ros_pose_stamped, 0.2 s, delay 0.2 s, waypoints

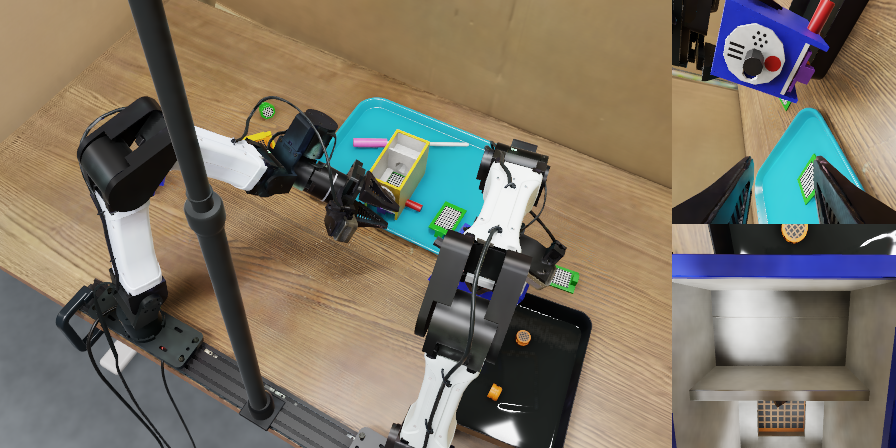R 324 -209 136, -3 -1 -100, -100 -3 3, 70. L 332 -26 154, 20 -91 -37, -46 24 -85, 35. Camera -259 -285 1067, 48 29 -83, 51 -86 -1
right_pose: {position: {x: 0.3244, y: -0.2087, z: 0.1362}, orientation: {x: 0.718, y: -0.696, z: -0.006, w: 0.015}}
right_gripper: {position: 0.0703}
left_pose: {position: {x: 0.3324, y: -0.0257, z: 0.1535}, orientation: {x: 0.253, y: -0.787, z: 0.560, w: 0.053}}
left_gripper: {position: 0.0355}

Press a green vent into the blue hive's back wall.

right_pose: {position: {x: 0.3253, y: -0.2085, z: 0.1361}, orientation: {x: 0.717, y: -0.696, z: -0.007, w: 0.016}}
right_gripper: {position: 0.0284}
left_pose: {position: {x: 0.3414, y: 0.0002, z: 0.1463}, orientation: {x: 0.373, y: -0.759, z: 0.528, w: 0.075}}
left_gripper: {position: 0.0363}
